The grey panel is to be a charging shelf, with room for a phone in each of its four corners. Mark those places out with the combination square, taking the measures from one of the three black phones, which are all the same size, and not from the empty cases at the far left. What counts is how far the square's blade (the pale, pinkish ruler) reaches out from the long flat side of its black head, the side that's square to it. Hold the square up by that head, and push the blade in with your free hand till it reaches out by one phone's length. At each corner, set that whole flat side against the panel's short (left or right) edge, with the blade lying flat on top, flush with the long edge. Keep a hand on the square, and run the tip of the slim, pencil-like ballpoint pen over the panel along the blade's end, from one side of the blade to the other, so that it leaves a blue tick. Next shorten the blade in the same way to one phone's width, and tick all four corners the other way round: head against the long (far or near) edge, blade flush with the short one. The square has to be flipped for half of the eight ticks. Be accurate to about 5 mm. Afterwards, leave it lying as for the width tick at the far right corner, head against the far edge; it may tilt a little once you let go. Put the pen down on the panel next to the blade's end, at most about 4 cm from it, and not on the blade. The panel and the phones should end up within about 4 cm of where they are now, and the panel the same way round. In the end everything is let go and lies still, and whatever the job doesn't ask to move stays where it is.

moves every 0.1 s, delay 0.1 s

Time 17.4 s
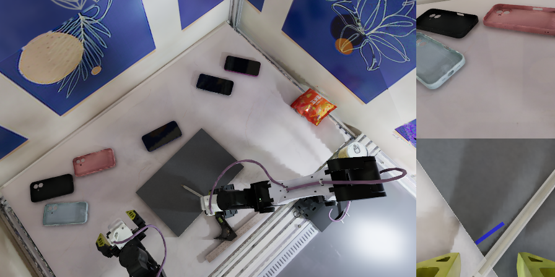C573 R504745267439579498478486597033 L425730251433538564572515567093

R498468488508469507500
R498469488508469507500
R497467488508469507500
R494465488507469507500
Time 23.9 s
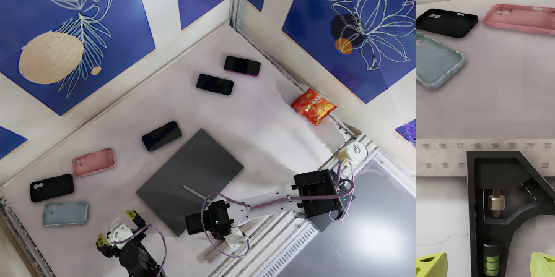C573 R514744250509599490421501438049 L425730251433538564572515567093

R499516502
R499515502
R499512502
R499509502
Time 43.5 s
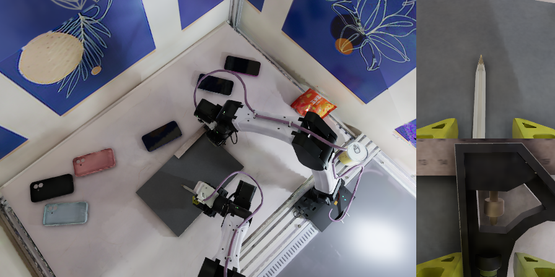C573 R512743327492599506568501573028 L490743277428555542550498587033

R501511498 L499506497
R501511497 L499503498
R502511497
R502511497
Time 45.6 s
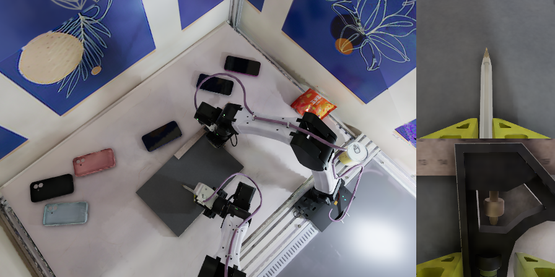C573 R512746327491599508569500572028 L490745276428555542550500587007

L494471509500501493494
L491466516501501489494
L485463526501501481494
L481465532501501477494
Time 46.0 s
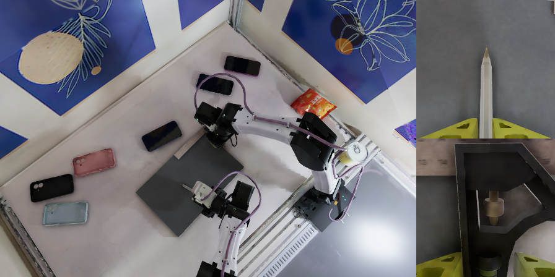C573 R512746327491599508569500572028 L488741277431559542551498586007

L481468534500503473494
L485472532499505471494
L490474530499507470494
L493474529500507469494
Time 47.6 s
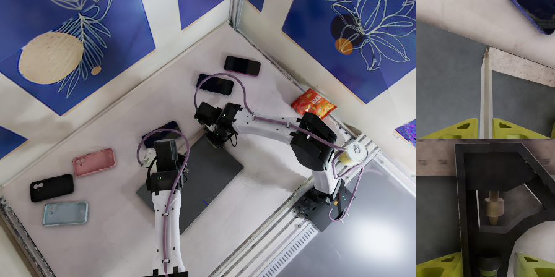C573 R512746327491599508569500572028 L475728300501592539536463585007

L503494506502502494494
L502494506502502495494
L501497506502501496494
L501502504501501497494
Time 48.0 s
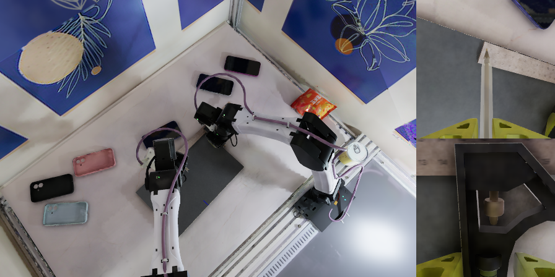C573 R512746327491599508569500572028 L475727301505591540536461585007

L502508503
L502510503
L502510504
L501507504
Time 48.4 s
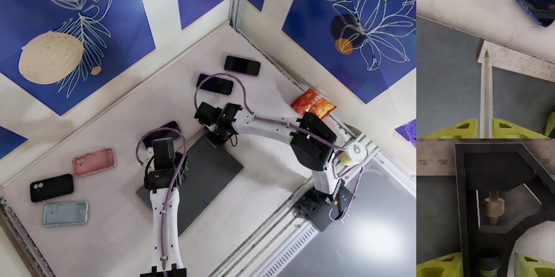C573 R512746327491599508569500572028 L476729301507592539535461585007

L501509504
L502511504
L502512504
L502513503
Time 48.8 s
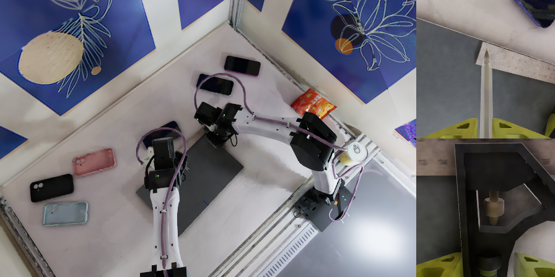C573 R512746327491599508569500572028 L476729301507591540535460585007

L503512502
L503509502
L503508502
L503507502
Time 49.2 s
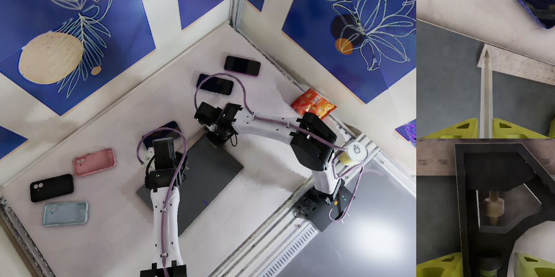C573 R512746327491599508569500572028 L476731302507591540535460585007

L503507502
L503507502
L503506501
L502504501
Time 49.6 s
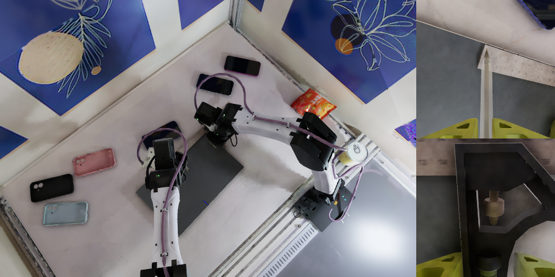C573 R512746327491599508569500572028 L476732302507591540535460585007

L501502501
hold
hold
hold
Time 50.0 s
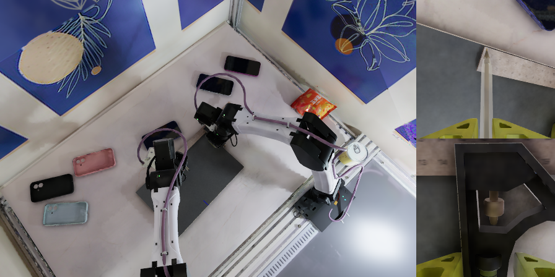C573 R512746327491599508569500572028 L476733302507591541536459584007

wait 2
L501501499
L501503499
R500501500 L501506499499499500494
L501507499
R500501500501500500490 L501507500
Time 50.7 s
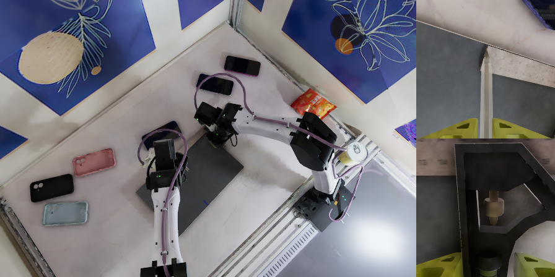C573 R512746327491599508569500572028 L476734302507591540535460585007

L501505500499499501494
L501502502
L501501502
L501501502
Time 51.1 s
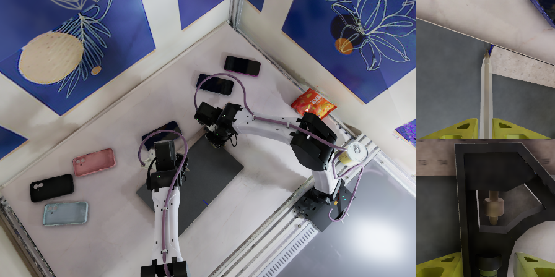C573 R512746327491599508569500572028 L476735301507592540535460585007

L501501502
L501501502
L502501502
L502501501
L502501501
L503501498
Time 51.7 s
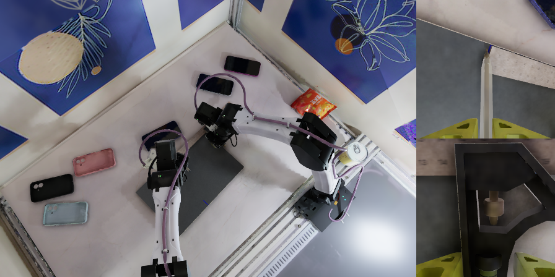C573 R512746327491599508569500572028 L476735302507592540535461585007

L504501497
L506501494
L507501491
L508501489
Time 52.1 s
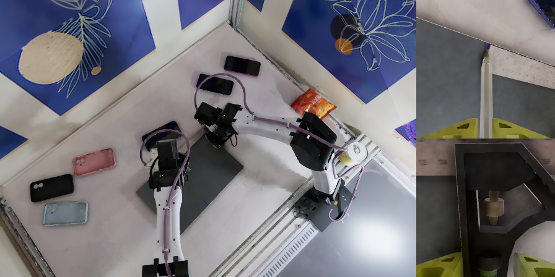C573 R512746327491599508569500572028 L477735302505592540535461585007

L510501487
L511501486
L511500486498501498494
L511500486498501497494
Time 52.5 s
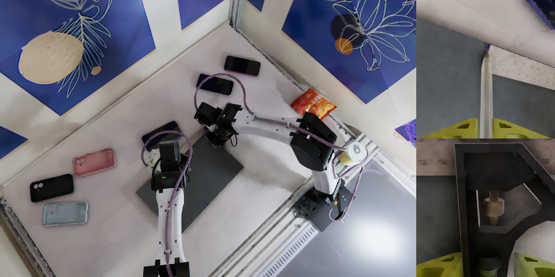C573 R512746327492599508569500572028 L477736302503591541535460585007

L511500485497502496494
L510500485497502496494
L510500485497502496494
L510500486497502496494
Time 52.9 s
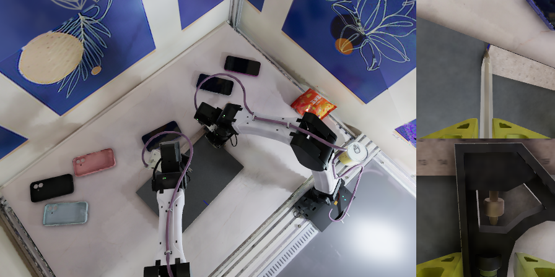C573 R512746327492599508569500572028 L477736302503591542535460585007

L510500486497502496494
L510499487497502496494
L510499488497502497494
L507497491497502497494
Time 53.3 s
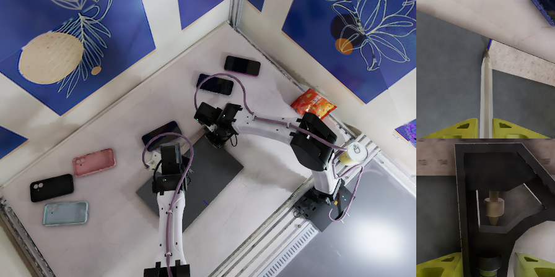C573 R512746327492599508569500572028 L478736301504590543535459584007

L505495492497501498494
L501488494
L499481494
R500500500 L495472494
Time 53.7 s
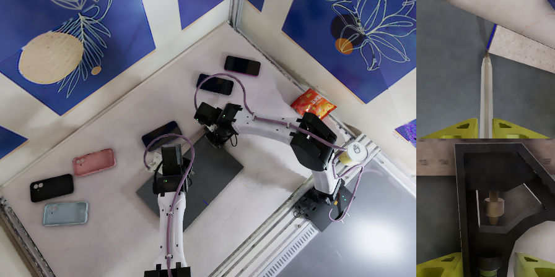C573 R512746327492599508569500572028 L480735298507591540535460585007

R500499500 L490465495
R500494500 L486462500503499503494
R500489501 L483461504506498504494
R501483501 L482463511509498505494
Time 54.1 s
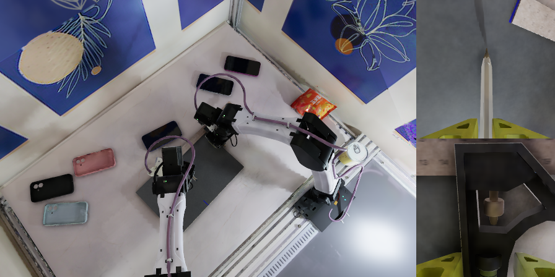C573 R512746327492599508569500572028 L482734292511594531535467588007

R501479501 L482465516510498506494
R501476502 L482468519511498506494
R501473503 L481469520511498506494
R501471503 L481470520511498506494
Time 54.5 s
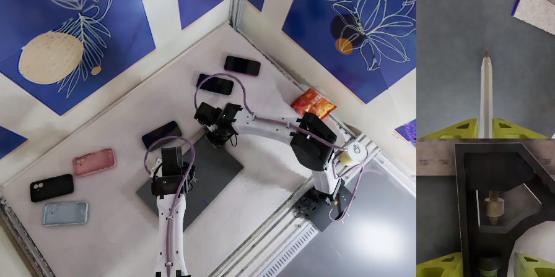C573 R512746327492599508569500572028 L483732291512594531535467588007

R501469504 L481470520511498506494
R501467504 L482474517510498506494
R501466504 L484482511508498505494
R502468504 L487491508505499504494
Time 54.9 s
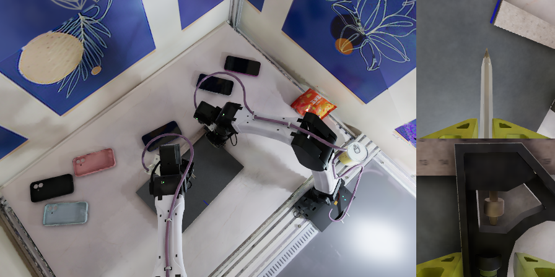C573 R512744327492599508569500572028 L481726294511593536534463586007

R502470504 L492498507503499503494
R502472504 L496501505
R501471504502499502490 L499502504
R500471504502499502490 L500502503
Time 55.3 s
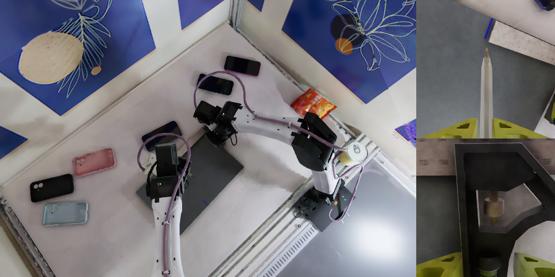C573 R513744327493600507569499572028 L478724295507592539534461585007

R500472504502499502490 L501503501
R500474504502500503490 L501503501
R502481502 L501503500
R503491500 L501504500
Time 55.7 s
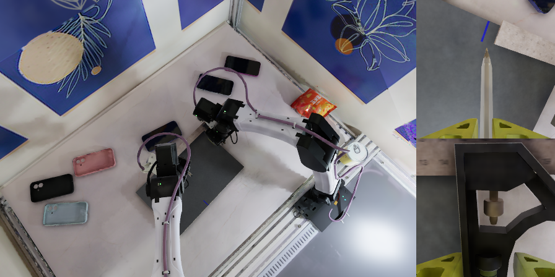C573 R512738327491599509569500572028 L478724296507591540535460585007

R503500500 L501504499
R502504501 L501503499
R501504501 L501503500
R500504502 L501503499
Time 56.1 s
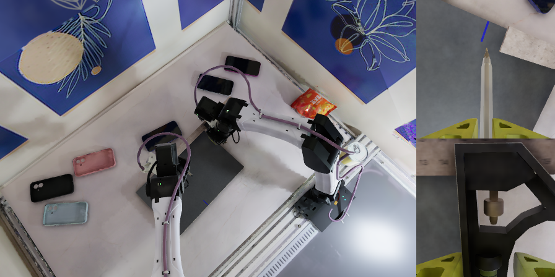C573 R512736327491599509569500573028 L478724296507591540535460585007

R499504502 L501503499
R499504501 L501504499
R499504501 L501504499
R499504500 L501503499
R500504500 L501503499
R500504500 L501503499
R499502498 L501504499499501501494
R498500496498501501490 L501504498500501503494
R495493491495502506490 L503504496500502508494
R491486485492503510490 L503505494501502513494
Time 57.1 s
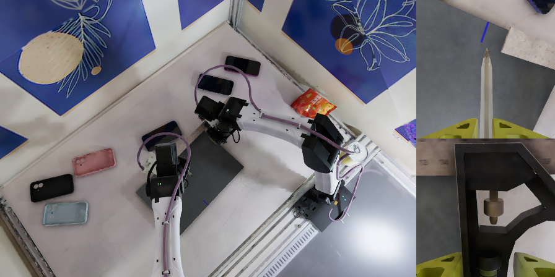C573 R513736327491599509569500573028 L478724296506591540535460585007

R487477478488504516490 L505506490502504519494
R483468472485506522490 L506503488504505523494
R481462469484506527490 L503495489507505527494
R477460469483505530490 L499486492511504529494
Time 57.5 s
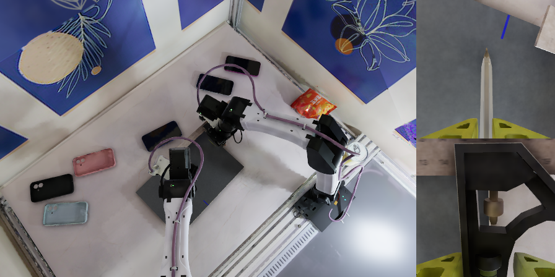C573 R511732323482598501570512570028 L481732292494593537544470584007

R475462469483503531490 L497484494512503530494
R473464470483502532490 L496487493512502531494
R472464470483500533490 L495489493511502531494
R471462470483499534490 L495489492511502531494
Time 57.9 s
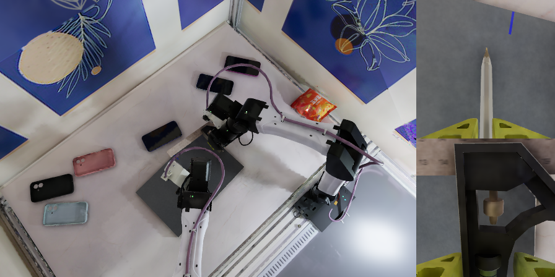C573 R509725316461592490568536564028 L483734289472586542557479580007

R470459472483498535490 L494488492512501530494
R469456472484496537490 L495486492512501529494
R470454473484494538490 L495485494512501526494
R470452473485493538490 L495484495512500524494
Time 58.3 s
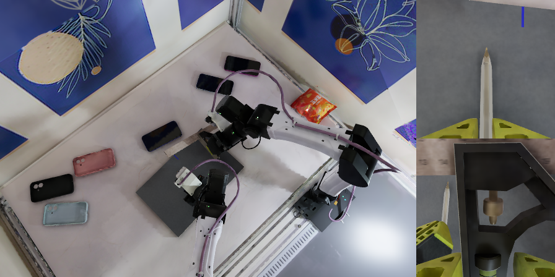C573 R505721309442579479559558556028 L484738285453574548565492576007

R471450474485492539490 L495485496511499520494
R473448474486491539490 L495488495510499517494
R475446473486489540490 L496497496507499513494
R477444474487488541490 L496507496505499510494
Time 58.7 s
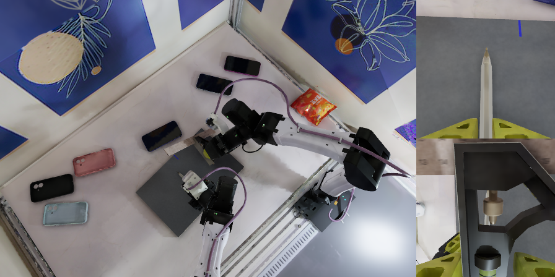C573 R500717303426560470543577547028 L484737284443562554567498574007

R479442474487487541490 L496514497504498508494
R482440473488485541490 L497521495502499506494
R484440473489484541490 L497518494501499505494
R487445472491483539490 L498511495501499504494
